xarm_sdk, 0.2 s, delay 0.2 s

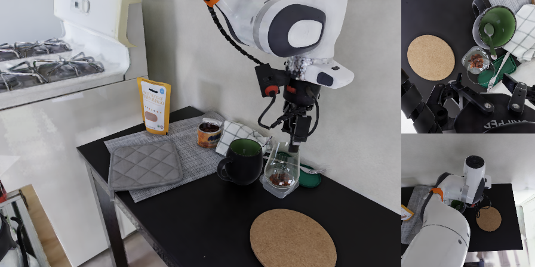R 630 -153 158, -2 1 -100, 73 69 -1, 84. Camera 105 -422 517, 56 64 -53, 76 -65 1
arm.set_servo_cartesian([630.1, -152.9, 157.8, -179.6, -1.1, 133.3])
arm.set_gripper_position(850)

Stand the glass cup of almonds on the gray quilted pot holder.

arm.set_servo_cartesian([629.3, -151.7, 120.4, -179.9, -0.1, 129.6])
